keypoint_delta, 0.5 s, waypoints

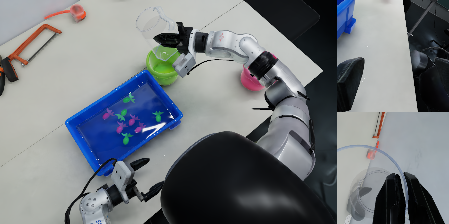R -26 508 369, -92 27 27, -31 -94 -12, 8. L -39 633 40, 81 29 52, 59 -41 -70, 80. Camera 726, 0 95 31, 100 0 0

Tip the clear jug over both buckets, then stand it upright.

R504476498503508496506522504 L494489477485524527481520496
